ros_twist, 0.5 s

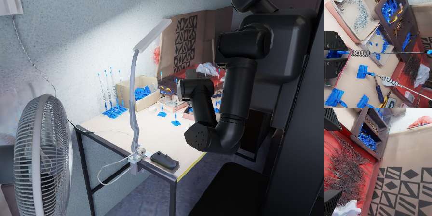R 374 -457 150, 76 31 -58, 37 -93 -1, 108. L 293 -29 60, 38 -67 -64, -82 -56 10, 16. Camera -230 981 626, 51 -72 -47, -81 -59 1

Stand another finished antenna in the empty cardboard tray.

right_twist: {linear: {x: 0.000, y: 0.000, z: 0.000}, angular: {x: 0.00, y: 0.00, z: 0.00}}
right_gripper: {position: 0.108}
left_twist: {linear: {x: -0.103, y: -0.013, z: 0.009}, angular: {x: 0.01, y: -0.03, z: -0.14}}
left_gripper: {position: 0.033}
